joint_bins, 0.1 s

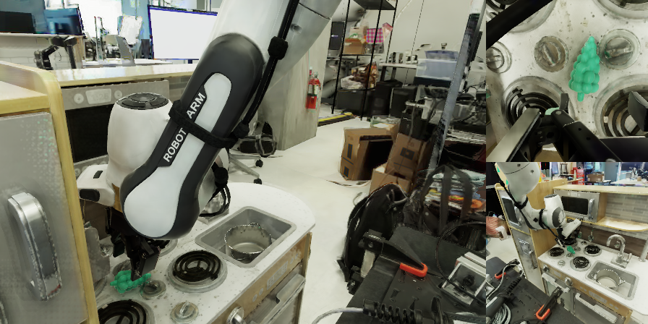R joints 11 62 0 -89 -15 166 -63, 715 147 81, 27 -1 -96, -96 3 -27, 60. Camera 233 397 496, 59 -72 -36, -76 -65 4

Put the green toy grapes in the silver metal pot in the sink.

128 128 128 128 128 128 128 183
